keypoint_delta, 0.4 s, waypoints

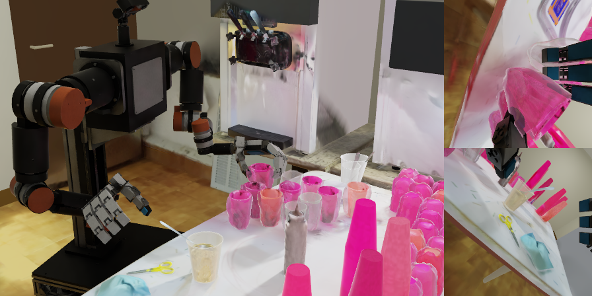R -255 724 1372, 74 62 -27, 35 -2 94, 141, tips -102 -34 150, -162 -199 128, -134 -218 125, -105 -237 123. L 136 748 1760, 2 82 -58, 100 1 4, 52, tips -101 58 140, -111 134 142, -76 137 136, -46 147 130. Camera 862, 0 34 94, 100 0 0

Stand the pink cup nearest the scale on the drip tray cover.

Rt500500500i500500500m499499499r500500500 L544447596575484557601507501t500500500i500500500
